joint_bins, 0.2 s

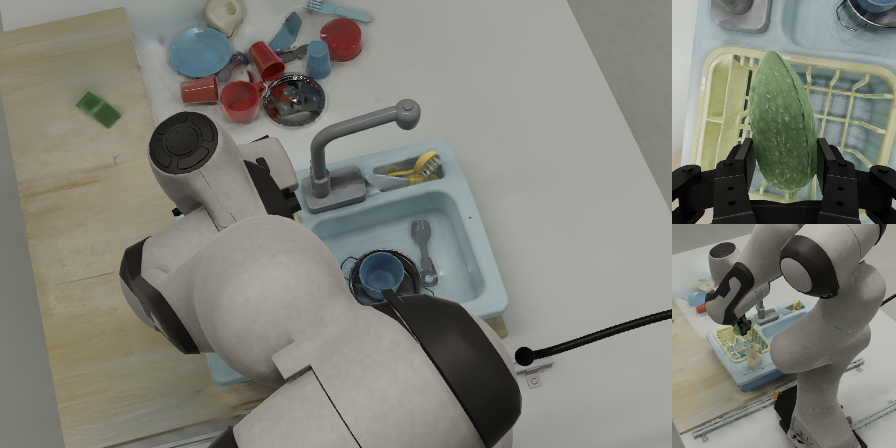R joints -7 -27 26 -169 2 151 52, 348 66 168, 17 -14 -97, -98 -15 -15, 39. Camera -243 109 1294, 45 -12 -88, -26 -96 0

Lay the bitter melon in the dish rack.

124 134 133 128 128 133 135 1
